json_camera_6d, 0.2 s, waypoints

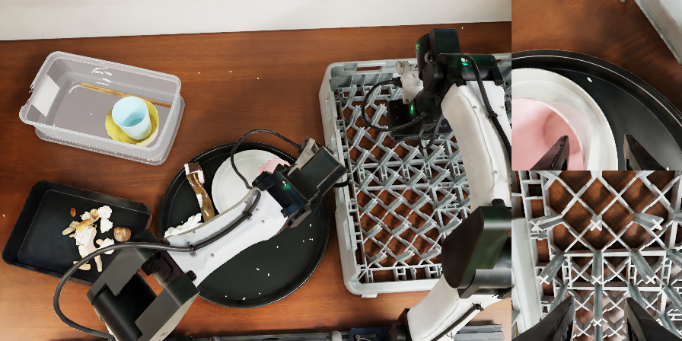R 284 -72 821, -1 25 97, 100 -5 2, 33. L 81 29 861, 12 -13 99, 88 47 -5, 36. Camera 902, 0 -36 -93
{"right": {"position": [0.284, -0.072, 0.821], "rotation": [-0.049, -0.968, 0.248, 0.999, -0.045, 0.020], "gripper": 0.033}, "left": {"position": [0.081, 0.029, 0.861], "rotation": [0.453, -0.876, -0.165, 0.884, 0.465, -0.045], "gripper": 0.036}}

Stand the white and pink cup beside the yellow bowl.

{"right": {"position": [0.284, -0.073, 0.821], "rotation": [-0.049, -0.968, 0.247, 0.999, -0.046, 0.020], "gripper": 0.032}, "left": {"position": [0.077, 0.028, 0.865], "rotation": [0.460, -0.874, -0.155, 0.880, 0.472, -0.053], "gripper": 0.037}}
